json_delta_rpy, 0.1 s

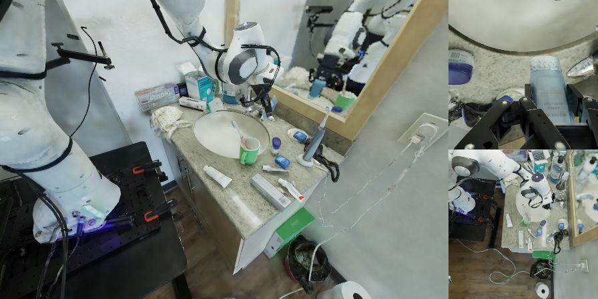R 712 27 119, 41 -7 -91, 44 89 13, 47. Camera 209 -441 518, 37 61 -70, 86 -50 1

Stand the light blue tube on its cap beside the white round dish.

{"arm": {"position": {"x": 15.2, "y": -4.5, "z": -6.6}, "rotation": {"roll": -2.4, "pitch": -3.0, "yaw": 2.0}, "grip": 0.09}}
